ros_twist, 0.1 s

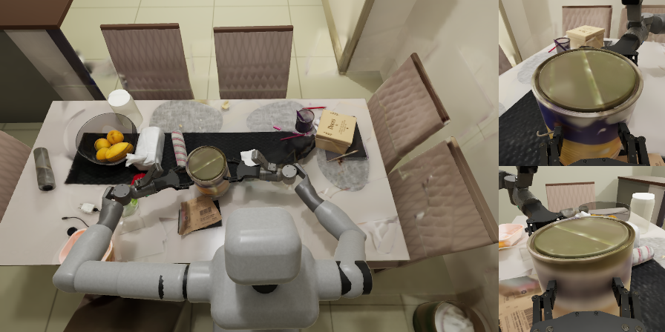R 458 114 198, 17 98 -8, 99 -17 1, 71. L 434 275 198, 42 -87 -24, -90 -43 -1, 71. Camera -87 35 1220, 48 -1 -88, -2 -100 0

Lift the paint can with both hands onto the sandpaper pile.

right_twist: {linear: {x: -0.049, y: 0.019, z: 0.001}, angular: {x: 0.04, y: 0.01, z: 0.01}}
right_gripper: {position: 0.066}
left_twist: {linear: {x: -0.050, y: 0.020, z: 0.002}, angular: {x: 0.00, y: 0.00, z: 0.00}}
left_gripper: {position: 0.066}
